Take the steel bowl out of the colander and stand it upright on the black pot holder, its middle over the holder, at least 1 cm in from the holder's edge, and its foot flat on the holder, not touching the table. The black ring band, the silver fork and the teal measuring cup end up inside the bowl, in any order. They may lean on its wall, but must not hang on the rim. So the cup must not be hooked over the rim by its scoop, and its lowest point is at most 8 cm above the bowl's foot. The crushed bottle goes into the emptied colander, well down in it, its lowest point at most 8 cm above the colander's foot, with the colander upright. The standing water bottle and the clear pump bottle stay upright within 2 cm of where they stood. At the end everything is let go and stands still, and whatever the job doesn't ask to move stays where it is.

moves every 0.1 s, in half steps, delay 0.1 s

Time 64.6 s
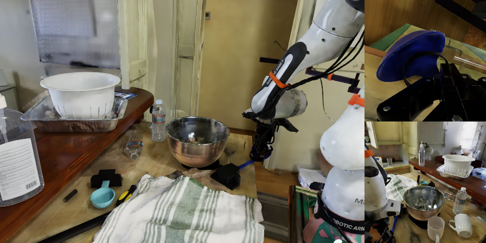C523 R591633459500600500509500400003e614482385

R492412493500506500498
R470388492500516500498
R448370489503526500498
R428360488504534498498
R416358487504538498498
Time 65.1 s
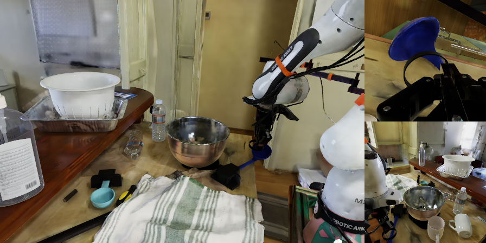C523 R586619459498600501502501400003e619481372

R407362485504542498498
R403370484503544500498
R400394484500540500498
R403418484500538500498
R421446487497528500498
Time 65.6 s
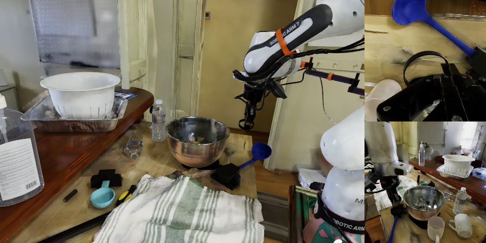C523 R570597458499600506479505402003e622483358

R418472487496528499498
R413488487494528498498
R406500489491528498498
R400518490491528498498
R397532490490528496498
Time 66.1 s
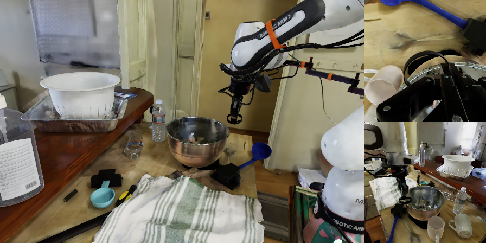C523 R556592456499600507464506407003e619482360

R405538494491526498498
R406552495493528499498
R410564496494528500498
R432550499494522500498
R442560497494522500498
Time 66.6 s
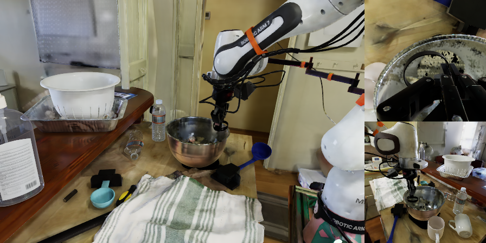C523 R542600454501600503451503413003e611481370

R446568498496522502498
R446580495496526502498
R456564496497518500498
R460570494498516499498
R463572497498514499498
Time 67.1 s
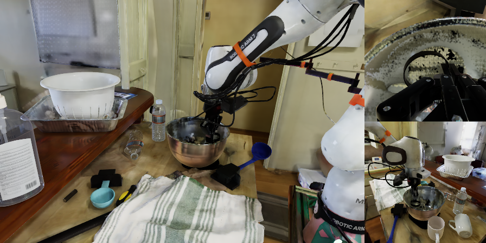C523 R536612453500600500441500419003e605482380

R466564497498512499498
R471564496498510499498
R476558500500506497498
R479552500
R480540501
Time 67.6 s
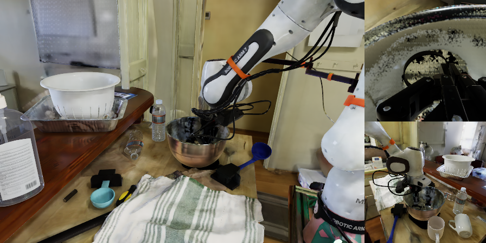C523 R533623452499600499437499422003e600484388

R482532500
R483526501
R483524501
R485524502
R485524502
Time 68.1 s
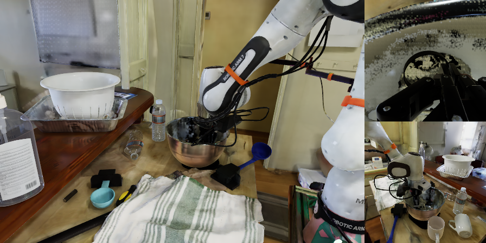C523 R533628452500600499437499423003e598486393

R485526502
R487522502
R487516502
R487510502
R486506504
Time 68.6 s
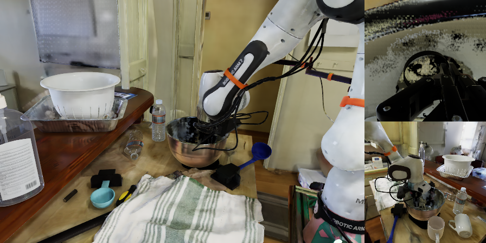C523 R532631452500600499437499422003e597487395

R486504504
R489504504
R493504502
hold
hold
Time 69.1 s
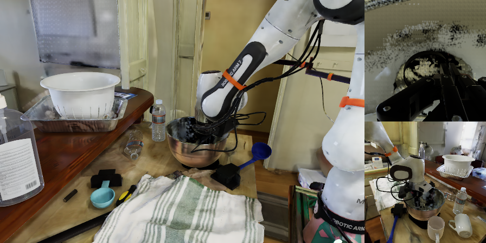C523 R531632452500600500436500423003e596488396

hold
hold
hold
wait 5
R501498498500500500518
R501498498500500500518
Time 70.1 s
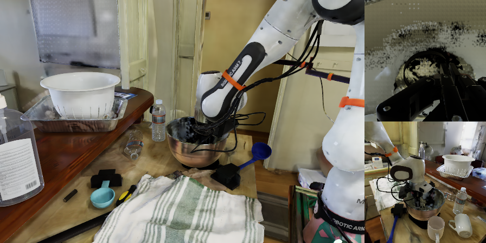C523 R531632453500600500436500423004e596488397

R501498498500500500516
R501498498500500500507
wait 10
R503500497
R503500497
R503500497
hold
R501476498500500500526
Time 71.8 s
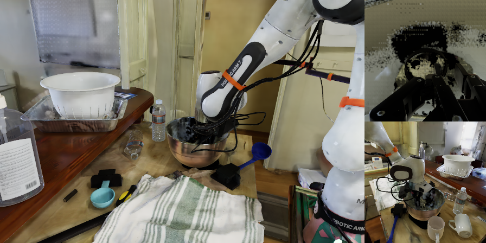C523 R531632453500600500436500423021e596487396

R501454498500500500526
R498428499500502500525
R497412500500502503515
R479400500503504505507
R462396501508508509500
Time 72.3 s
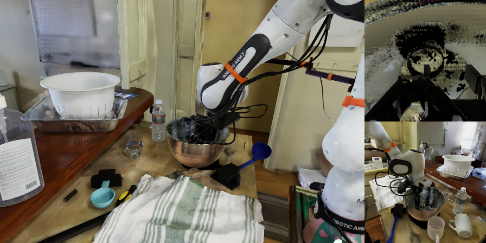C523 R531623452501600501435501424047e599485390

R430394498511514515500
R406394495515522519500
R389400493518526521500
R382408492520528523500
R386426496520528520500
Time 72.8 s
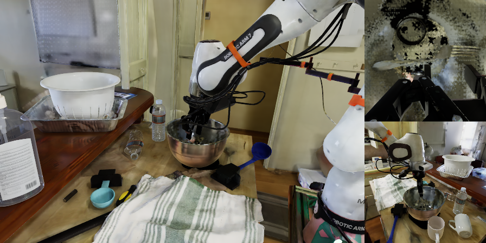C523 R518604451492599511427502431047e604483379

R391444500521526518500
R420468507514518515500
R415484506515518516500
R407494506517520517500
R395500504520520517500
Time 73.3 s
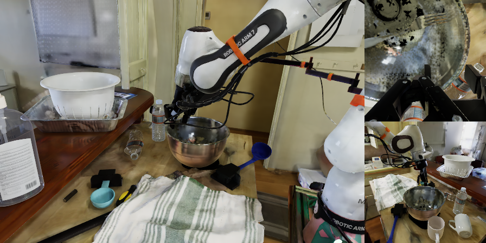C523 R504594449486596524418503442047e603482376

R385512498518520519500
R381520497517520520500
R382538501516520522500
R385552501514520523500
R395570504513520525500
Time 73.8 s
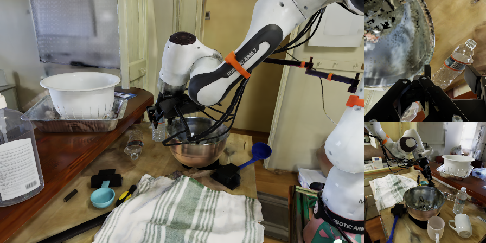C523 R489594448483589542411504454047e598484382

R407578506510518525500
R420576510507516522500
R431570509505512518500
R444552509502508513500
R452546509502506510500
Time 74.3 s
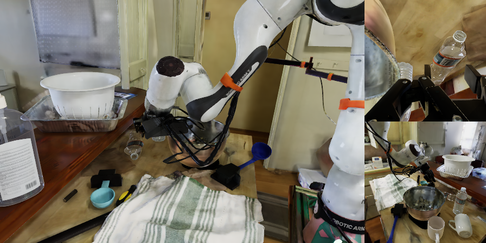C523 R478604448478583552407498464047e589489392

R461540511503506508500
R467538511503506508500
R471538509502504507500
R472538508502504504500
R472536508502504504500
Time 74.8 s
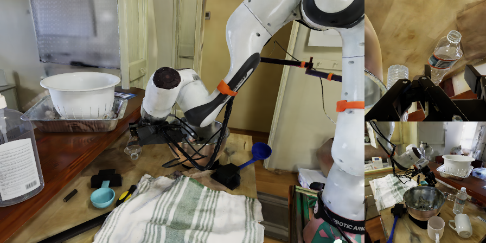C523 R474608448476580555406494467047e584491395

R472536508502504504500
R473534506
R478530507
R481526507
R483522507
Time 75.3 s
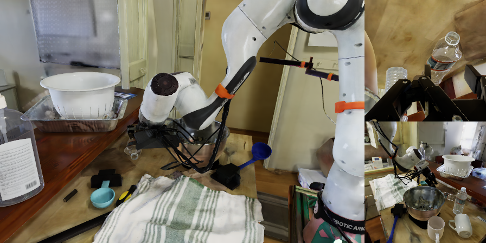C523 R473611449475579556405492469047e582493396

R485520505
R486520504
R489516501
R494508500
hold
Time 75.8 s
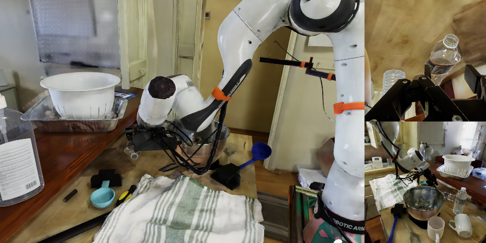C523 R471614449475579556405492469047e580495398

hold
R503494500
R503496500
R504496498
R504496498
R504496498
R504496498
R504496498
R504496498
R496514505505502504500
R485532511508502507500
R473558519508506509500
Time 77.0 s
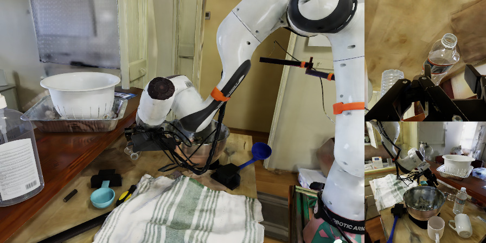C523 R470614450474578557405492469047e579496399

R462580522506506511500
R460576521503506508500
R459574523500504506500
R461566524
R463558524500502503500
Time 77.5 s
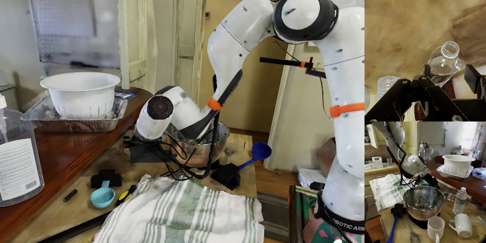C523 R467623453472574561405488471047e573501402

R467552522
R476542516
R479538511
R482534511
R484534510
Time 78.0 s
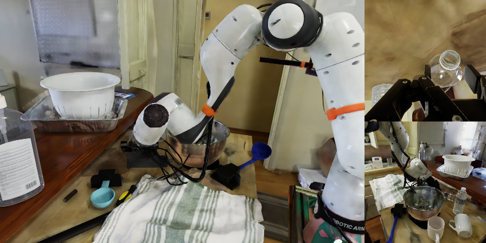C523 R464629456472573562405488471047e568506405

R485534511
R485536511
R485536511
R486532509
R488526505
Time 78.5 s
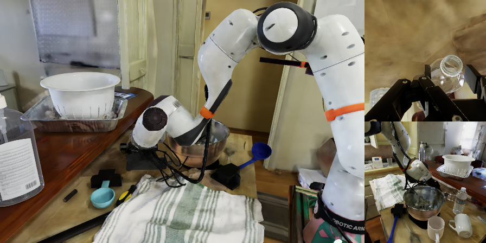C523 R463632457472573562405488471047e567508406

R489522504
R490518502
R490516502
R492518503
R493516502
R496514502
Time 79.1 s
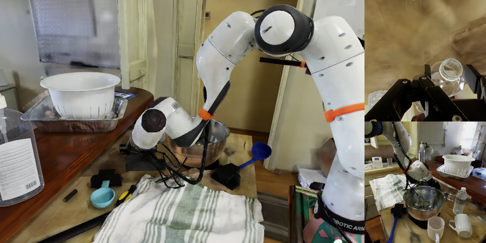C523 R462633458472573562405488471047e566509407

R497508500
hold
hold
R500496500
R501496498
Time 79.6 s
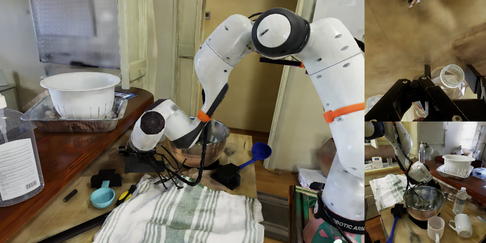C523 R461635458472573562405487471047e565511407

R501496498
R501496498
R503496500
R503496500
R503496500
R503496500
R503496500500500500460
R503496500500500500460
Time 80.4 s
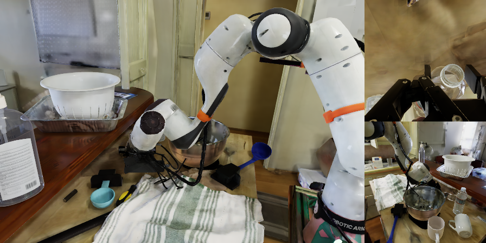C523 R461635458472573562405487471046e565511407

R503498500500500500460
R503498500500500500466
R504500498500500500475
R504500498500500500477
R503500497500500500477
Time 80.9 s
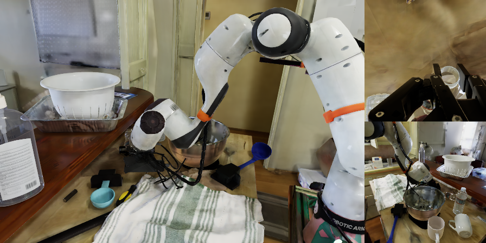C523 R461635458472573562405487471024e565510407

R503500497500500500477
hold
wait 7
R500480500
R501460498
R513442482493504502490
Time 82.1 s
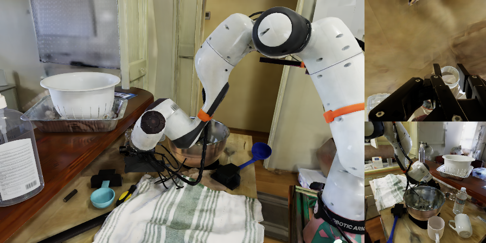C523 R461634458471573562405487471023e566509407

R526432464486506504490
R537430445482510505490
R547430434479510506490
R548428439482512505490
R546428447482512505490
